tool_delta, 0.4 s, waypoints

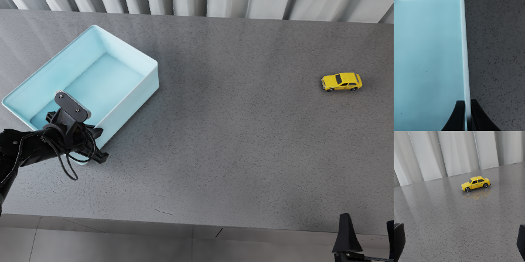R 334 571 67, 7 7 99, 97 21 -9, 99. L -233 594 275, 35 76 54, 80 5 -60, 4. Camera 686, 0 91 42, 100 0 0

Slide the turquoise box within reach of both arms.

L483498492492498497496
